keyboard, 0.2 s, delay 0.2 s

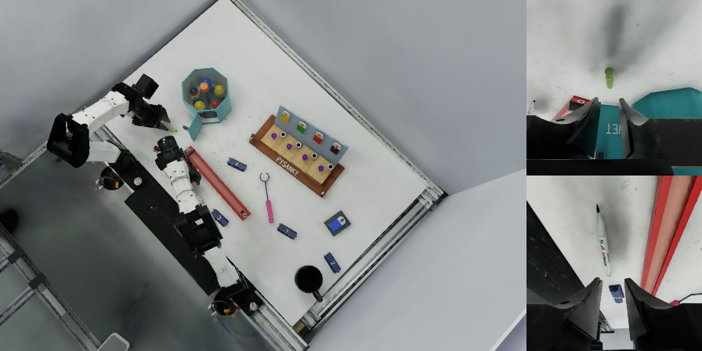R -254 1421 288, 0 100 1, 81 -1 59, 28. L -366 1432 515, 13 99 -4, 22 1 98, 27. Camera 1487, 0 98 22, 100 0 0

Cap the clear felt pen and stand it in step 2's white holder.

R> a4 f3 w2 q1 x1 L> x1
